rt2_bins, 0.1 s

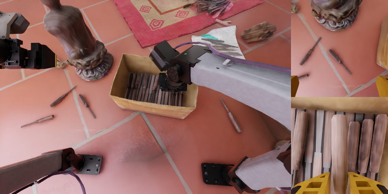R 326 -72 107, 34 -3 -94, -3 -100 2, 16. L 278 346 301, 45 -1 -89, 2 -100 2, 93. Camera 57 1 559, 42 6 -90, 6 -100 -4

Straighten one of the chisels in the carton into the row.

0 128 128 128 128 128 128 255 128 128 128 128 128 128 0
